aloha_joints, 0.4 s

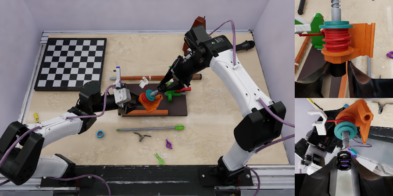R joints 22 95 96 -73 -36 59, 258 -63 254, 0 64 -77, -51 -66 -55, 21. L joints -31 77 29 37 46 18, 254 23 158, 23 -96 -14, -96 -21 -17, 25. Camera -165 -13 957, 48 1 -88, 0 -100 -1
[-0.536, 1.349, 0.507, 0.644, 0.798, 0.314, 0.29, 0.390, 1.657, 1.675, -1.275, -0.637, 1.025, 0.24]

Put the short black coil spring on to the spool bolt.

[-0.536, 1.349, 0.507, 0.644, 0.798, 0.314, 0.15, 0.398, 1.663, 1.637, -1.241, -0.639, 1.028, 0.12]
